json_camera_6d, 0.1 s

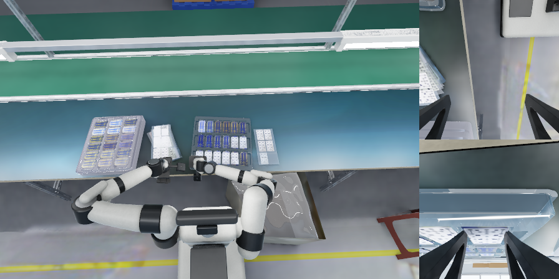R -64 124 1351, 4 -7 100, -100 -4 3, 43. L -226 184 1171, 3 49 87, 2 87 -49, 89. Camera 1264, -1 -48 -87
{"right": {"position": [-0.064, 0.124, 1.351], "rotation": [-0.035, 0.997, 0.074, -0.999, -0.038, 0.032], "gripper": 0.043}, "left": {"position": [-0.226, 0.184, 1.171], "rotation": [0.999, -0.029, -0.015, 0.018, 0.872, -0.490], "gripper": 0.089}}

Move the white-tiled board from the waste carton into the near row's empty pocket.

{"right": {"position": [-0.064, 0.124, 1.351], "rotation": [-0.035, 0.997, 0.074, -0.999, -0.038, 0.032], "gripper": 0.040}, "left": {"position": [-0.226, 0.184, 1.171], "rotation": [0.999, -0.029, -0.014, 0.018, 0.872, -0.490], "gripper": 0.089}}
